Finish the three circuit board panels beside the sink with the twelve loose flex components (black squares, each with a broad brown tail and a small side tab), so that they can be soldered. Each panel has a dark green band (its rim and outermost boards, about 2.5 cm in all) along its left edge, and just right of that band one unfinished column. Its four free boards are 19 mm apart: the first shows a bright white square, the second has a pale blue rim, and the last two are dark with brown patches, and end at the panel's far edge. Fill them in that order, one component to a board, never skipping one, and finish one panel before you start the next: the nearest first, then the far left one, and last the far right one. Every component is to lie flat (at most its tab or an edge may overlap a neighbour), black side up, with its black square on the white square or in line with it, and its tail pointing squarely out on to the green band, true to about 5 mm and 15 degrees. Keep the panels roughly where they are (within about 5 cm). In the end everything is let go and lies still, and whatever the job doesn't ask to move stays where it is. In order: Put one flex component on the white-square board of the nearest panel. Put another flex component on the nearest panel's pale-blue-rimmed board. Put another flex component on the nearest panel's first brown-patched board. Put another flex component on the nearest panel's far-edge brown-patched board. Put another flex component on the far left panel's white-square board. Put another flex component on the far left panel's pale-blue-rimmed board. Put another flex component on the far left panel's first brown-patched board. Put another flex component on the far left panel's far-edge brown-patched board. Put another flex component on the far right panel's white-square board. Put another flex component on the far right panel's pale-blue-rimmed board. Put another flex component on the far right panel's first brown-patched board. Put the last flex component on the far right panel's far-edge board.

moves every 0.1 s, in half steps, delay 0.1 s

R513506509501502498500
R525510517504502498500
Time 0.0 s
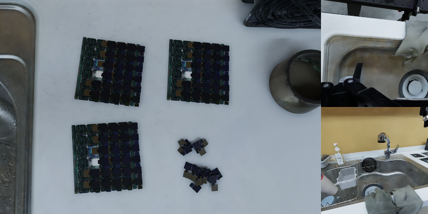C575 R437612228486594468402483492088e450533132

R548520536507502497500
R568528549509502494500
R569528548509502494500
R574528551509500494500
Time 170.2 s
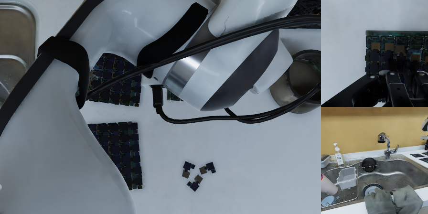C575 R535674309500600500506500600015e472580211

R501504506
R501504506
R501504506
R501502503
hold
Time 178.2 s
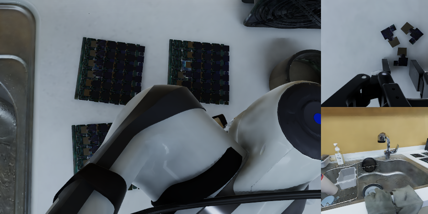C575 R542675272501600500468501595030e470556193

R494506501
R494502501
R494502501
R496502499
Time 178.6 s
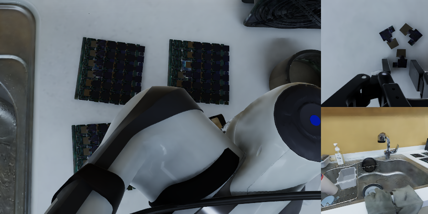C575 R542676272501600500469500595030e470556193

R496502499
hold
hold
hold
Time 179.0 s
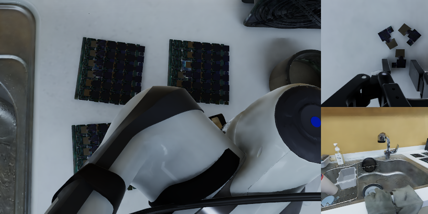C575 R542676272501600501469499595030e469556193

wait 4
R497500498500500500472
R497500498500500500472
R498502496500500500474
R503502492499500502484
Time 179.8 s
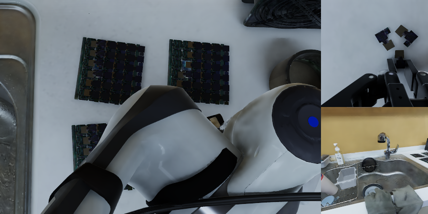C575 R541676273501600502469499595015e469556193

R504502491499500502486
R503502492499500502486
R503502492499500502486
R505502493
R505502493
R505502493
R505502493
R503502495
R503502495
R502502497
R502502497
R502502497
R502502497
R502502497
R502502497
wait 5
R504496498
R504490498
R504478498
R503466499
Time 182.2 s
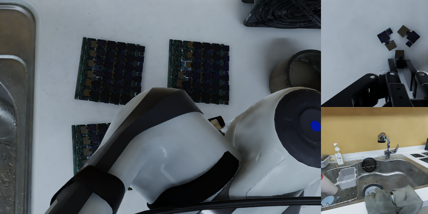C575 R542676272500600502470499595015e469555193

R500454514498506499490
R496442534500512500490
R489444565500518500490
R485450592499520497490
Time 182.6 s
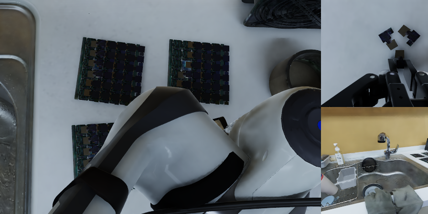C575 R541673273499600501474498596015e469555193

R486462590499518497490
R488476601498516496490
R488486609498518496490
R490490612499518497490
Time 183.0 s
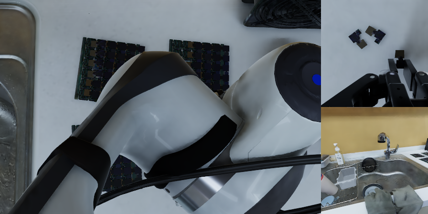C575 R538670283500600501481499598015e469558196

R490490620499518497490
R488488623498518499490
R489486621498518499490
R490486612499518497490
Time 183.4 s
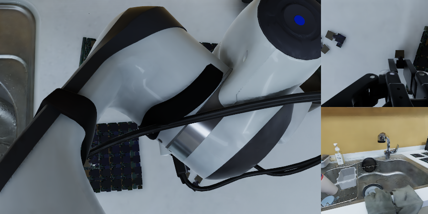C575 R536670296499600501489499599015e469566202

R494488600499516497490
R494488586499516497490
R497486575501514498490
R498484562501510498490
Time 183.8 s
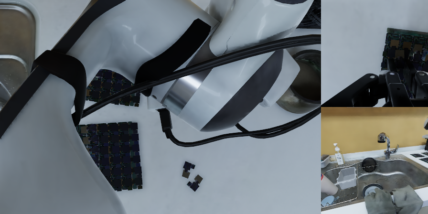C575 R534671306500600500496500600015e470574207

R498486552501510498490
R497488547501512498490
R495490545501512498490
R494492544500514500490
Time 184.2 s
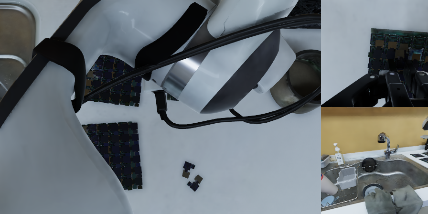C575 R534671309501600500500500600015e471578210

R494492540502512501490
R495492535503508499490
R496494531
R495490528
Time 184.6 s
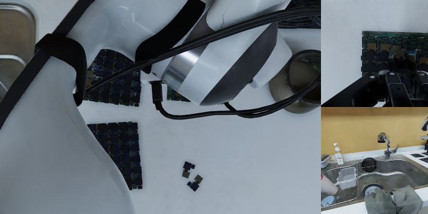C575 R534673311500600500504500600015e472581211

R495486528
R495482528
R495482528
R495482528
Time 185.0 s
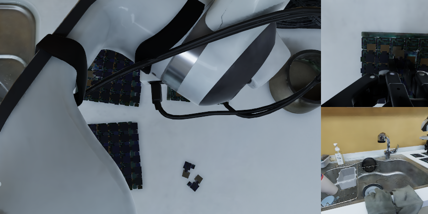C575 R534673311501600500504500600015e472582211

R496484524
R496486519
R498488513
R500492507
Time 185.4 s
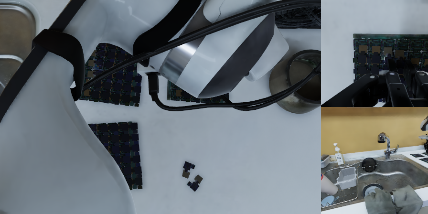C575 R534672314501600501505499600015e472583212

R502496501
hold
hold
hold
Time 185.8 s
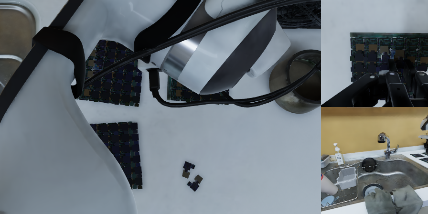C575 R534671314501600501506499600015e473584212

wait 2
R498506499
R498512499
R498514499
R498514499
R500512500
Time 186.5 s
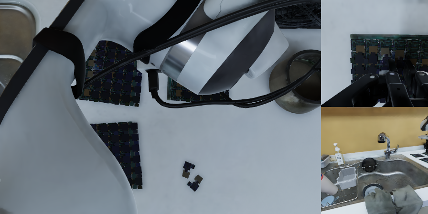C575 R533673314501600501505499600015e473584212

R502508501
R502508501
R502506501
R502506504
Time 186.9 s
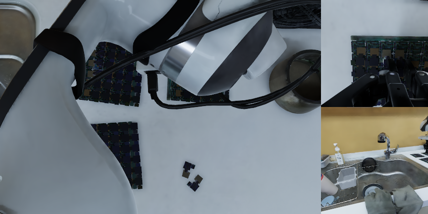C575 R533674314500600500505500600015e473584212

R502504504
R502504504
R502502504
R502502504
R503502502
R503502502
R503502502
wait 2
